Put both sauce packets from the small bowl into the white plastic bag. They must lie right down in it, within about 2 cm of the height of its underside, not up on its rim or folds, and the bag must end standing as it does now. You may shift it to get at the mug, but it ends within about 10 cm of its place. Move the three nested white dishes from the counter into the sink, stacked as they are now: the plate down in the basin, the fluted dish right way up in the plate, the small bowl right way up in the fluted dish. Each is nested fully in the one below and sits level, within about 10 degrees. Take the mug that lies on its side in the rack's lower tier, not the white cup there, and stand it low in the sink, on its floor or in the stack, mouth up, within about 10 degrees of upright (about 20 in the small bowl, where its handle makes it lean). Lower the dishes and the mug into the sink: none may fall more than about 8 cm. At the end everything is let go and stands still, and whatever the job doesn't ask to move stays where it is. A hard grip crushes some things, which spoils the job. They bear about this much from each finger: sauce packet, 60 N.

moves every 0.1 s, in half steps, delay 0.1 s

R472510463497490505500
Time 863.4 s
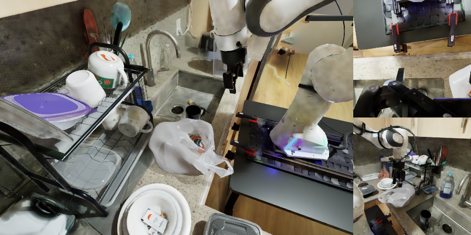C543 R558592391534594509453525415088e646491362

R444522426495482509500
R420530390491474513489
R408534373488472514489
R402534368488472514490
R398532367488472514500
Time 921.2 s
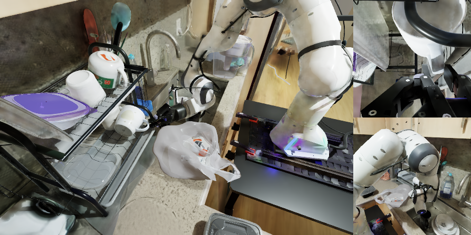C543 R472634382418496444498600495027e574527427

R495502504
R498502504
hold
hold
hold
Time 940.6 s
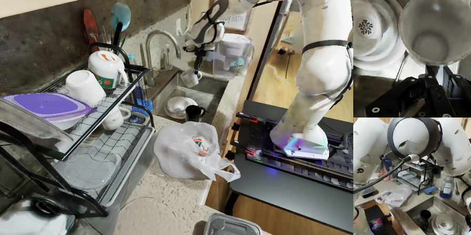C543 R534647513490599496535508593017e591516430

R491508522508502493490
R493506521508502493490
R494504520507502495490
R496504520507502495490
R496502520507502495490
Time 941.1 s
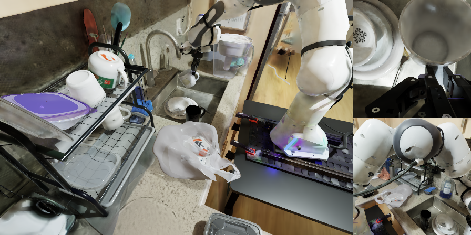C543 R530650515491600500537504593017e588519431

R500500518505500494490
R503498515505500494490
R507496513505500496490
R511494510
R511492508
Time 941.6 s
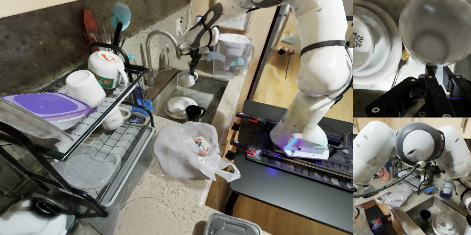C543 R529651517491600501538502593017e586521432

R511492508
R508492506
R505494503
R503494499
R502496496
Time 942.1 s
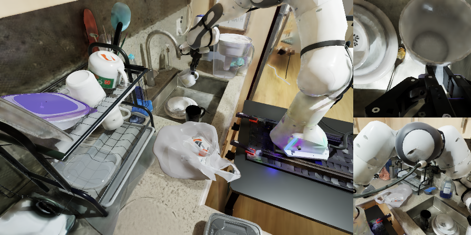C543 R530651518493600503538500593017e586521432

R502496496
R502496496
R502496496
R502496496
R502496496
R502496496
R502498496
R503498495
R503500495
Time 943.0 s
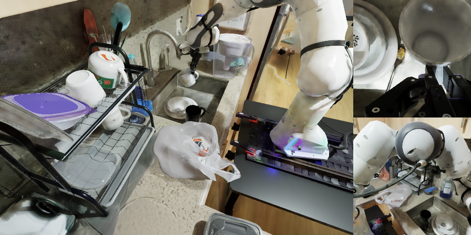C543 R530650518493600503538500593017e586520431

R505500496
R505500496
R503500495
R502500496
R502500496
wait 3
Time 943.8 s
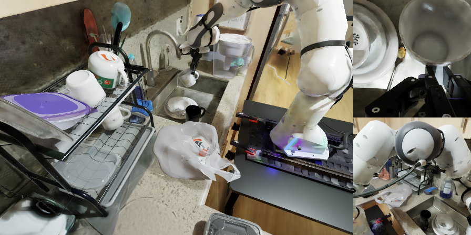C543 R530650518493600503538500593017e586520431

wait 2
R501530498503500508490
R505558496507500517490
R505584494511500526490
R505602494512498533490
R506610497511498535490
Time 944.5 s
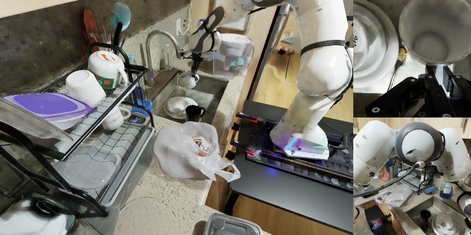C543 R531656516487599506538499592017e588521433

R506606501512498533490
R501576507511500526490
R502560510511500526490
R500550509512502529490
R503546508515502532490
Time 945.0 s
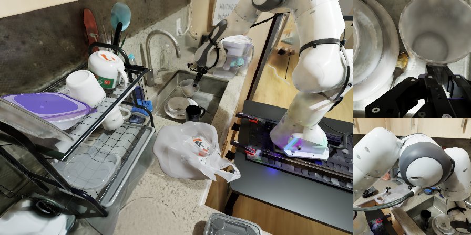C543 R534672514472595511537500593017e595529442

R510546507513502532490
R511536510509502525490
R507530513509504523490
R502524513509504521490
R500526509510504519490
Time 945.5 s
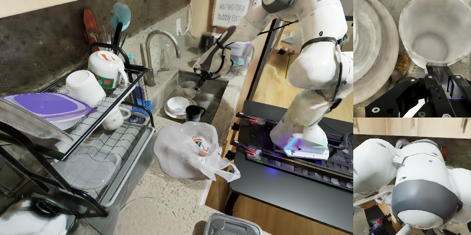C543 R536678513459590515537501593017e609536450

R500526509510502516490
R500528509508502515490
R503530508508502515490
R503532508507502517490
R501528507506504514490
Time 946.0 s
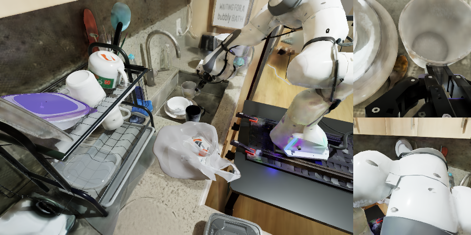C543 R537680513452586518536501593017e618542453

R500524509506504510490
R497520510505504507490
R495516509504502505490
R495514509504502505490
R495512509503502504490
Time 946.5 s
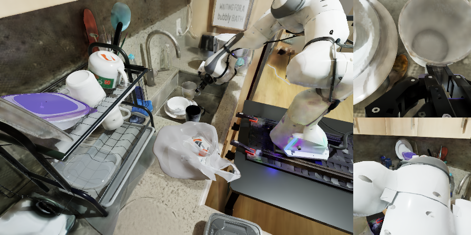C543 R537681512449584519537501593017e623546454

R497512510
R499510511
R499508511
R500508509
R502508505
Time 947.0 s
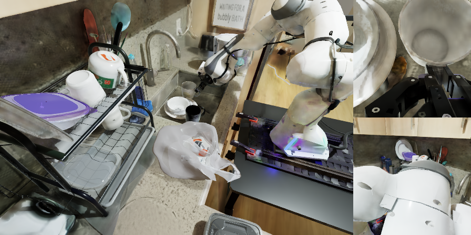C543 R537682513448583521537500593017e624548455

R502508501
R503508499
R504508497
R504508497
R504508497500500500524
R504508497500500500524
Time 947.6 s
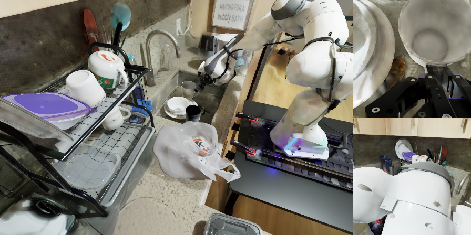C543 R537682514448583521537500593017e624548455

R504508497498500499524
R503504499498500499515
R502498501500500500505
R502494501
R500494500
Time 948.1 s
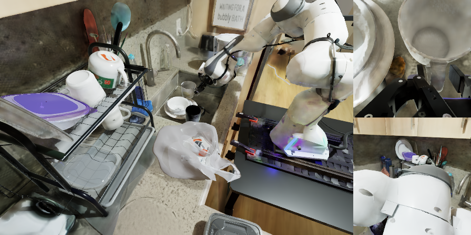C543 R537684514447582521538500593041e624550455

R501494498
R501494498
R501494498
R501494498
R501494498
R513476493
R524458488
R538438479
R547424470
R549404462
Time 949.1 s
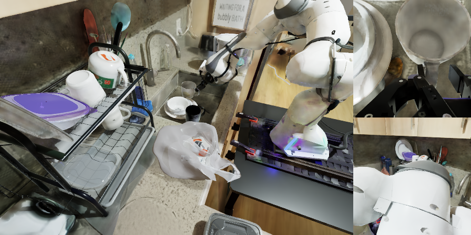C543 R539678515447582522538500592040e627546454

R548386455
R547372450496498495500
R547364445494498495500
R548362444492500494500
R549362442492502494500
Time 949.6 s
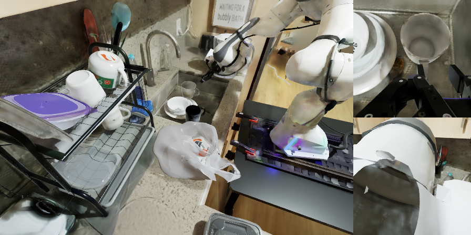C543 R545657512445580523537498593040e635529446

R550362443492504494500
R550366443490504493500
R543408453490504493500
R534452461490506493500
R522486471492506494500
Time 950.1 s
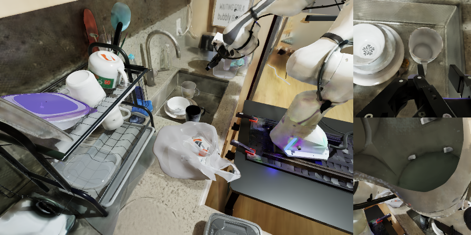C543 R551633506445581522535498594040e641510430

R509498478493506496500
R505498487494506499500
R504496493494506499500
R505494496496504498500
R504494497
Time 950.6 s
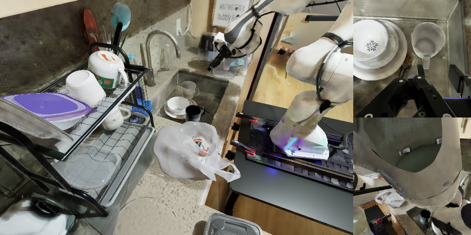C543 R552633504447582521537500593040e640507427

R501496498
R501498498
hold
hold
hold
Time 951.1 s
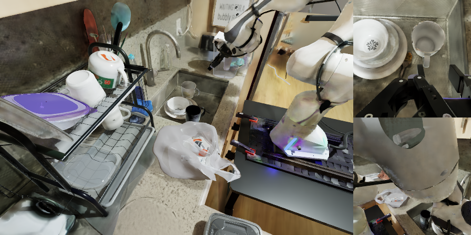C543 R553632503448583521538500593040e639505426

hold
hold
hold
hold
hold
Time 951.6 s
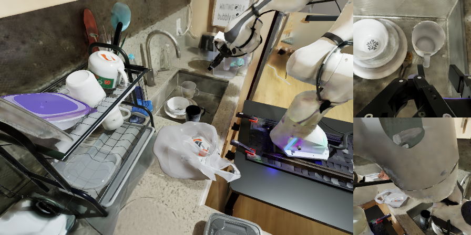C543 R553632503448583521538500593040e639505426

hold
hold
hold
hold
hold
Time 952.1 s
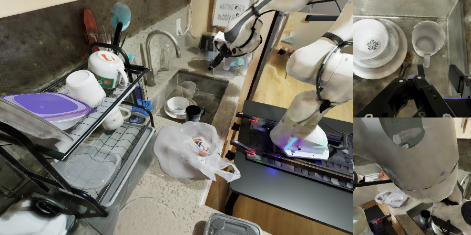C543 R553632503448583521538500593040e639505426

hold
